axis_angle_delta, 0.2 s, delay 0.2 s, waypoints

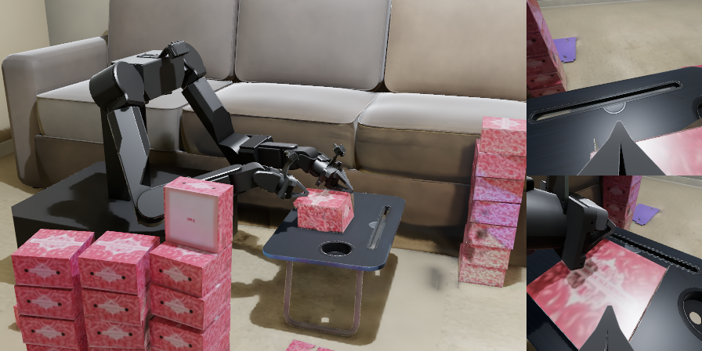R 529 -34 355, 74 51 -44, 58 -82 4, 0. L 646 52 351, 87 -22 -44, -24 -97 1, 0. Camera 992 -1665 1029, -32 88 -34, 94 34 0

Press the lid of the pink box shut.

right position: -0.4 -0.1 -0.5; rotation: -0.14 0.98 -0.15 0.7
left position: 0.0 -0.1 -0.2; rotation: -0.08 -0.49 0.87 0.2
